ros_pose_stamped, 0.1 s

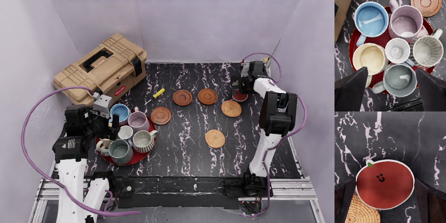R 501 -353 35, 58 4 -81, 7 -100 0, 88. L 199 272 234, 74 -27 -62, -34 -94 0, 70. Camera -172 28 947, 52 2 -86, 0 -100 -2
right_pose: {position: {x: 0.5012, y: -0.3534, z: 0.0349}, orientation: {x: -0.952, y: -0.035, z: -0.305, w: 0.011}}
right_gripper: {position: 0.0878}
left_pose: {position: {x: 0.1994, y: 0.2725, z: 0.2336}, orientation: {x: 0.887, y: -0.154, z: 0.430, w: 0.075}}
left_gripper: {position: 0.0702}

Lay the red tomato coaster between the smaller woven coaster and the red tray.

right_pose: {position: {x: 0.5164, y: -0.3316, z: 0.1437}, orientation: {x: -0.900, y: -0.037, z: -0.434, w: -0.003}}
right_gripper: {position: 0.0664}
left_pose: {position: {x: 0.1994, y: 0.2724, z: 0.2334}, orientation: {x: 0.887, y: -0.154, z: 0.429, w: 0.076}}
